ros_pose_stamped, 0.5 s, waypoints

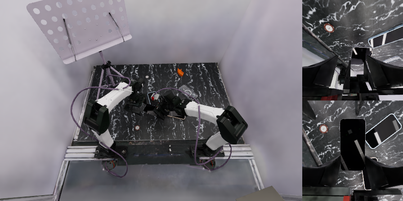R 241 -9 98, 27 65 -71, 91 -41 -3, 71. L 252 103 129, -4 -5 -100, 95 -32 -2, 85. Camera -180 25 960, 51 2 -86, 0 -100 -2
right_pose: {position: {x: 0.2410, y: -0.0093, z: 0.0981}, orientation: {x: -0.780, y: -0.498, z: -0.311, w: 0.217}}
right_gripper: {position: 0.0714}
left_pose: {position: {x: 0.2517, y: 0.1027, z: 0.1290}, orientation: {x: 0.811, y: 0.584, z: -0.031, w: 0.009}}
left_gripper: {position: 0.0847}

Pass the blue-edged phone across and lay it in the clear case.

right_pose: {position: {x: 0.2811, y: -0.0882, z: 0.1019}, orientation: {x: -0.828, y: -0.411, z: -0.340, w: 0.173}}
right_gripper: {position: 0.0553}
left_pose: {position: {x: 0.2475, y: 0.0939, z: 0.1281}, orientation: {x: 0.814, y: 0.580, z: -0.026, w: 0.009}}
left_gripper: {position: 0.0852}
